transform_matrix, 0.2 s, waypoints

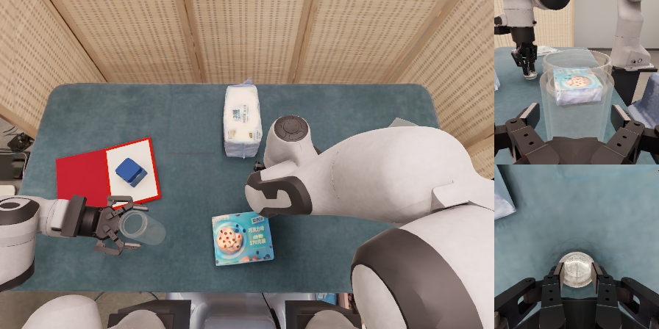R 433 -115 36, 0 0 -100, -25 -97 0, 34. L 275 240 124, -7 -96 -26, -100 7 0, 85. Camera 157 -23 868, 36 -1 -93, 0 -100 1
right matrix: 0.967 -0.255 -0.003 0.433 -0.255 -0.967 0.004 -0.115 -0.004 -0.003 -1.000 0.036; gripper: 0.034
left matrix: -0.020 -0.997 -0.071 0.275 -0.255 0.073 -0.964 0.240 0.967 -0.001 -0.256 0.124; gripper: 0.085

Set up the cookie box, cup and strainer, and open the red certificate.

right matrix: 0.966 -0.257 -0.004 0.433 -0.257 -0.966 0.004 -0.115 -0.005 -0.003 -1.000 0.035
